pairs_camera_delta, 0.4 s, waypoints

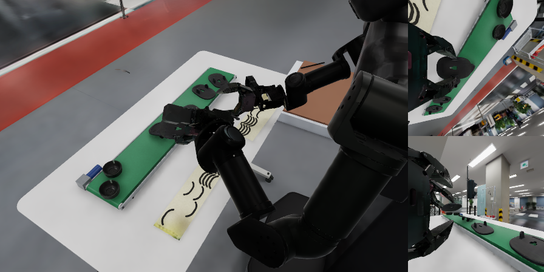R 28 -121 1040, -98 14 -13, 0 69 72, 96. L -92 -28 960, -50 7 86, 13 -98 15, 60. Camera 799, 0 -70 -72

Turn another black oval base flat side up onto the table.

R: position x=-13 y=+10 z=-10 rotation rx=-0.4 ry=+1.4 rz=+1.3 grip=-1 | L: position x=+41 y=-13 z=+7 rotation rx=+13.4 ry=+4.8 rz=-0.9 grip=-12
